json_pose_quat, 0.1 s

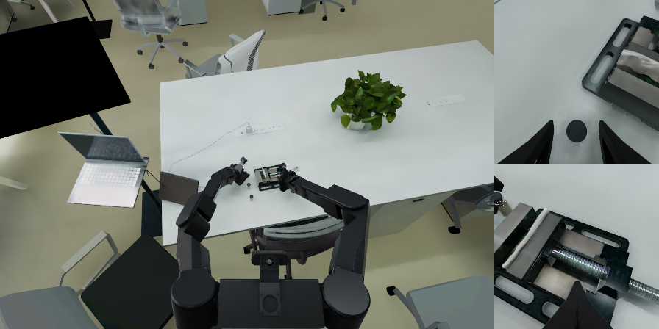R 626 -100 39, 62 46 -64, 59 -81 0, 0. L 658 77 37, 52 -53 -67, -72 -69 0, 44. Camera -82 46 1257, 55 1 -84, 0 -100 -1
{"right": {"position": [0.626, -0.100, 0.039], "rotation": [0.134, -0.860, -0.281, -0.404], "gripper": 0.000}, "left": {"position": [0.658, 0.077, 0.037], "rotation": [0.158, 0.841, -0.357, 0.375], "gripper": 0.044}}

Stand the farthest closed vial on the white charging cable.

{"right": {"position": [0.609, -0.104, 0.016], "rotation": [0.131, -0.870, -0.286, -0.380]}, "left": {"position": [0.660, 0.080, 0.049], "rotation": [0.156, 0.842, -0.357, 0.374], "gripper": 0.045}}
